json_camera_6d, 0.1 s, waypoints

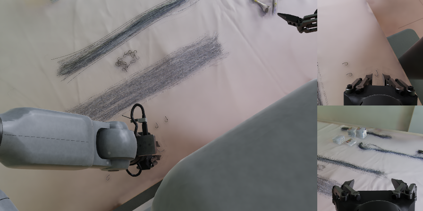R 307 -246 921, -65 -39 66, 60 -79 13, 89. L -1 123 1062, 35 12 93, 12 98 -17, 26. Camera 1091, 0 -17 -98
{"right": {"position": [0.307, -0.246, 0.921], "rotation": [-0.469, -0.478, -0.743, 0.603, -0.788, 0.125], "gripper": 0.089}, "left": {"position": [-0.001, 0.123, 1.062], "rotation": [0.930, -0.169, -0.326, 0.117, 0.978, -0.172], "gripper": 0.026}}

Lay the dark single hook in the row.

{"right": {"position": [0.307, -0.246, 0.921], "rotation": [-0.469, -0.478, -0.743, 0.603, -0.788, 0.125], "gripper": 0.089}, "left": {"position": [-0.002, 0.121, 1.064], "rotation": [0.936, -0.140, -0.322, 0.088, 0.981, -0.171], "gripper": 0.026}}
